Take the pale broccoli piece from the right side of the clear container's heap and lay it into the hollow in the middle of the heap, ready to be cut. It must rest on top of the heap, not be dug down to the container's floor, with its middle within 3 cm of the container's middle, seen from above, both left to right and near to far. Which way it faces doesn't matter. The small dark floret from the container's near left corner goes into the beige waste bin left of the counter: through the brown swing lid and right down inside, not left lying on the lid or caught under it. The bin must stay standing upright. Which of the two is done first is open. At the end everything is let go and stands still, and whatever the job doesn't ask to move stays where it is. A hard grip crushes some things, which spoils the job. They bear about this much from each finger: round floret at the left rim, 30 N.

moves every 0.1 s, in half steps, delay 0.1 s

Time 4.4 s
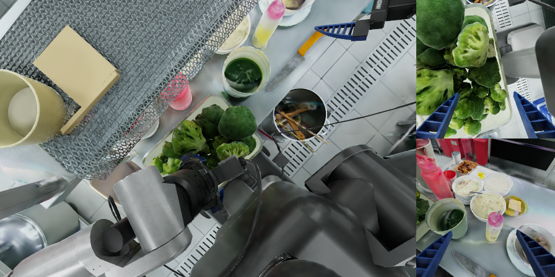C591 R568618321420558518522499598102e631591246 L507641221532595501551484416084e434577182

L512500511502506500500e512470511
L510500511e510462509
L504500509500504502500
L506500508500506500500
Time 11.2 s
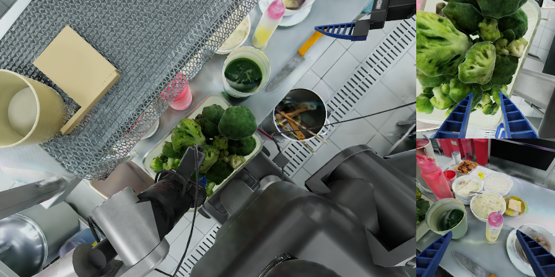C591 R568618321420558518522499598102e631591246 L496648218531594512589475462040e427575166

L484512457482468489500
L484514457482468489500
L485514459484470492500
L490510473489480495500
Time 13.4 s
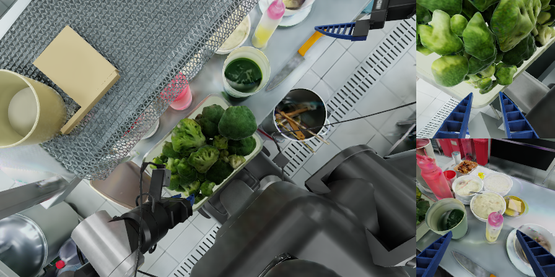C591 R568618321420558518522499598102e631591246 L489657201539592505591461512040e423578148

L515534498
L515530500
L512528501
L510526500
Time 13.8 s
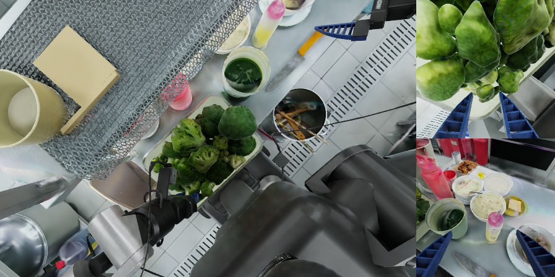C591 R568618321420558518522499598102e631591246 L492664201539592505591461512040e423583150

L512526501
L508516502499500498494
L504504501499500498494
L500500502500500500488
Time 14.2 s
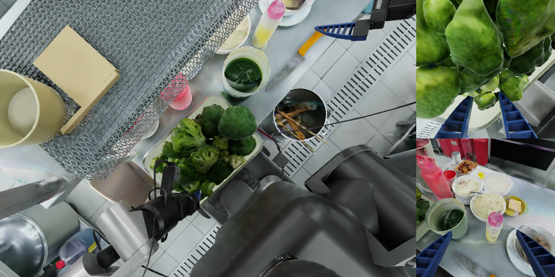C591 R568618321420558518522499598102e631591246 L493668201540592505591460512037e423586152

L500500500500500500488
L502500500500500500488
L502500500500500500488
L502500500500500500488
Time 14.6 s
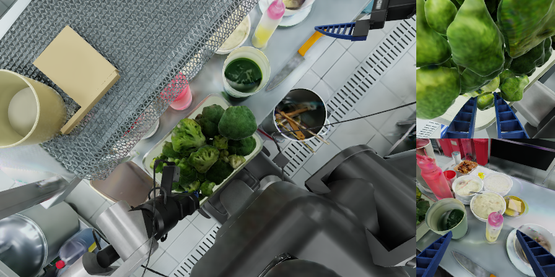C591 R568618321420558518522499598102e631591246 L493668201540592505591460512022e423586152

L500500500500500500488
L500498500500500500489
L500498500500500500494
L502500500500500500494
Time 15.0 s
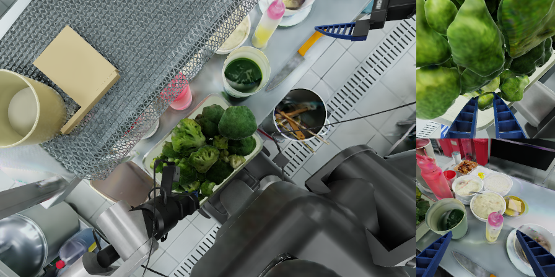C591 R568618321420558518522499598102e631591246 L493668201540592505591460512020e423586151

L494482499500500500494
L486464497500500500504
L478452499
L473448500e499474471
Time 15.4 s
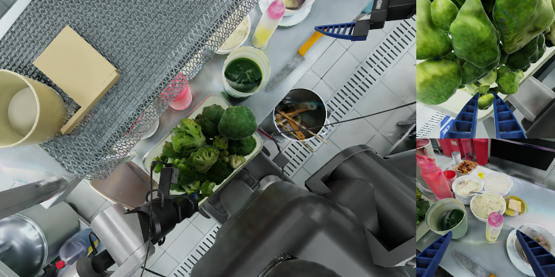C591 R568618321420558518522499598102e631591246 L492664200540591504591459513020e423583150

L473452500e499478473
L478458499
L486476499
L493492502
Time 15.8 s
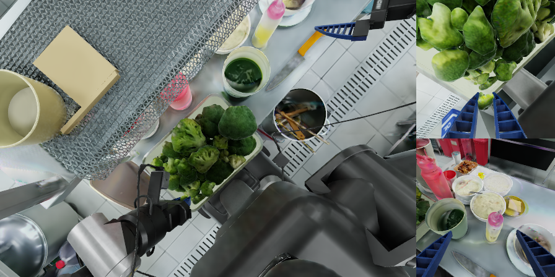C591 R568618321420558518522499598102e631591246 L488655200540591504591460513020e423578145

hold
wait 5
L478500482500496502500
L457502465499492506500
L448502454497488505500
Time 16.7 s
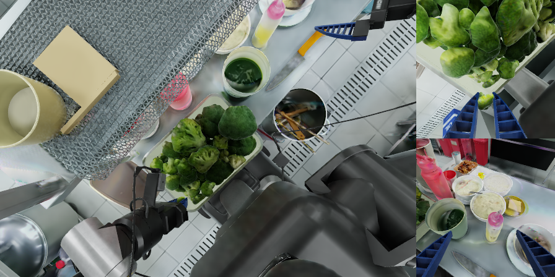C591 R568618321420558518522499598102e631591246 L485654198538592505591461514020e423576141

L446502452497488505500
L445502449497488505500
L465502467499492504500
L465502467499492504500
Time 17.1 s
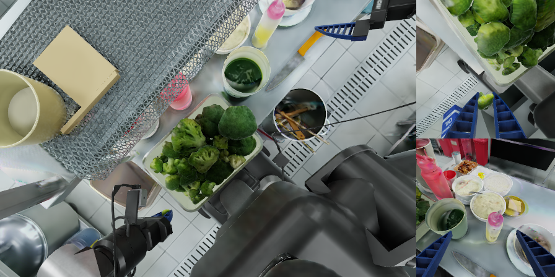C591 R568618321420558518522499598102e631591246 L474654189534594506591465521020e426571127

L454504460499490506500
L444504451496486507500
L467504465497490503500
L467512469497488503500
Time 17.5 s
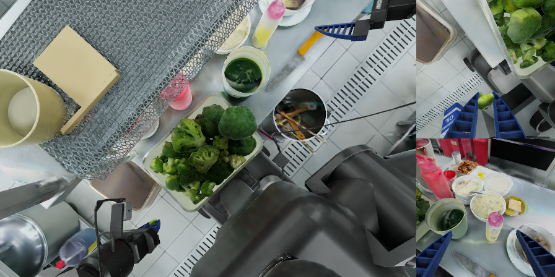C591 R568618321420558518522499598102e631591246 L465655181529595507591470527020e431567117

L453520464499486506500
L443526457498484508500
L464518470497488505500
L468530478497488505500
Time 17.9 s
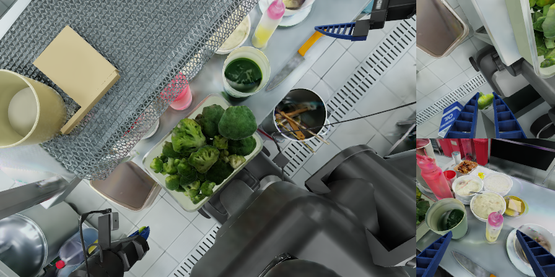C591 R568618321420558518522499598102e631591246 L456658175524597509590474535020e435564110

L460546480498484508500
L455556474498480508500
L471536483499488506500
L480542491499488506500
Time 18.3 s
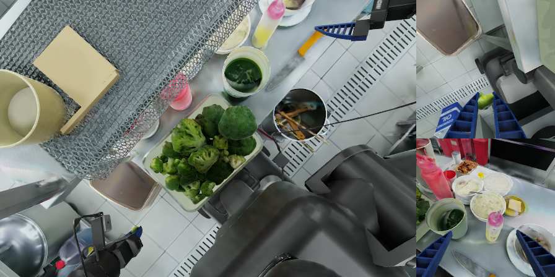C591 R568618321420558518522499598102e631591246 L448667171518598510588480544020e435565109

L477558500500486508500
L478570497499484506500
L486546497499490504500
L490548500499490504500e490540506
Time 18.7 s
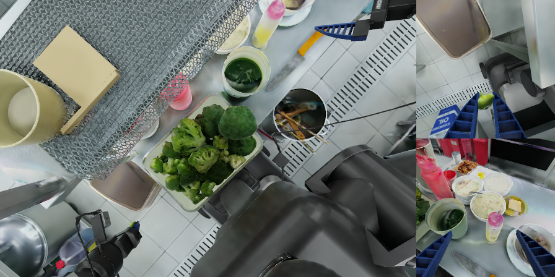C591 R568618321420558518522499598102e631591246 L443677171511599511584485551020e433570111

L487562509500488506500e487554511
L488574507499486506500
L493548504499492504500
L493550502499492504500
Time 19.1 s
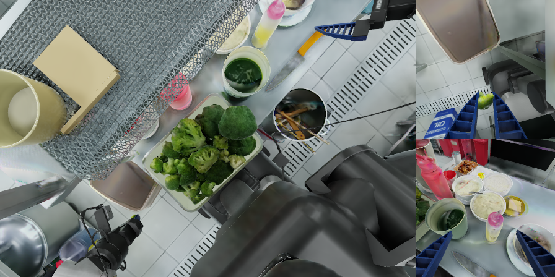C591 R568618321420558518522499598102e631591246 L440689173505599512581489558020e431581114

L487562509500488506500
L489574510500486506500
L495550503499490504500
L495550503499490504500e508554500
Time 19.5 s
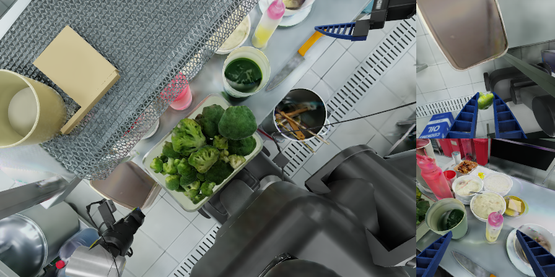C591 R568618321420558518522499598102e631591246 L437700175500599512576492564020e430589117

L486562507500488506500e515570500
L488572505500486506500
L493548502499490504500
L493548504499490504500
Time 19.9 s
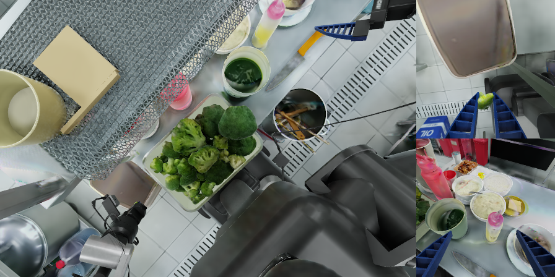C591 R568618321420558518522499598102e631591246 L434711177494599513572495570020e432601118

L484562506500488508500e531574500
L488574507500486508500e544588499
L496550501500488502500
L493548502499490504500
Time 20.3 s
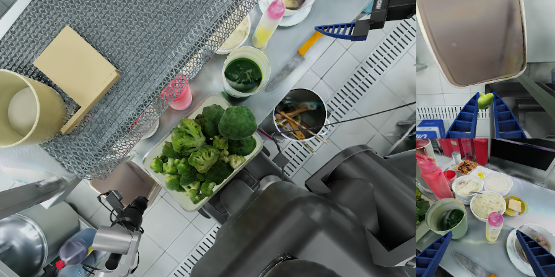C591 R568618321420558518522499598102e631591246 L431723179488599512566499575020e437614119

L484560508500490506500e541564510
L491570510501488504500e552576513
L491566502499488504500
L491560502499494504500
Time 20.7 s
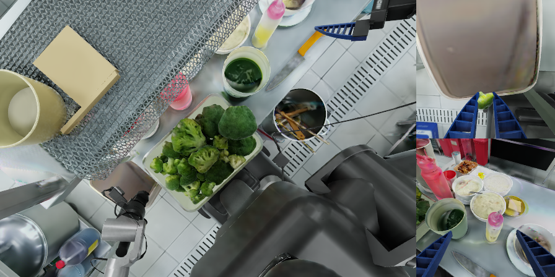C591 R568618321420558518522499598102e631591246 L428734181483598511561501579020e444625122

L493556504
L495554503500498500500e545548519
L493552504e550548521
L496554499500494498500
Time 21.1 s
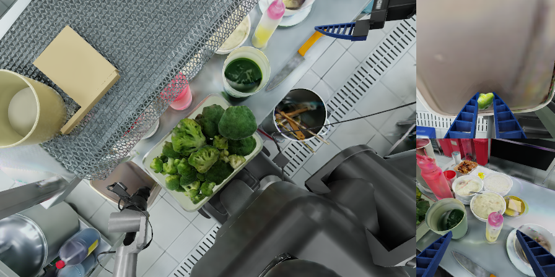C591 R568618321420558518522499598102e631591246 L426745182482598511560502580020e450633127

L494552500
L493550504
L497532503
L498528501
